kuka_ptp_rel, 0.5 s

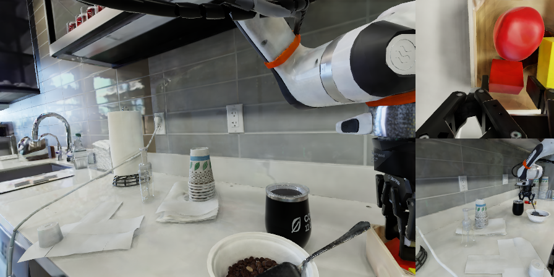R joints -24 26 -5 -108 3 133 -144, 550 -308 57, -1 1 -100, -93 -38 0, 46. Camera 130 -317 268, 70 71 -9, 71 -71 -6

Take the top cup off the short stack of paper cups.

PTP_REL {A1 -2.27, A2 7.36, A3 4.44, A4 22.51, A5 12.45, A6 -34.00, A7 -0.72}
GRIP(72.6)
